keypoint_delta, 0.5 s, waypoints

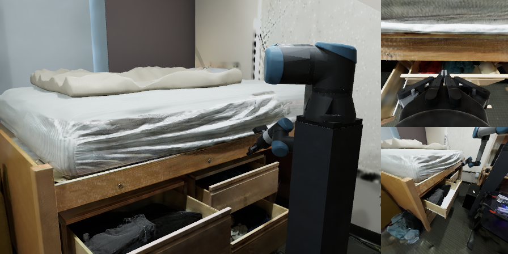R 323 517 1619, -48 68 55, 75 0 66, 1. Camera 203, 0 22 97, 100 0 0

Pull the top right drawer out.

R486566515496492508489492502
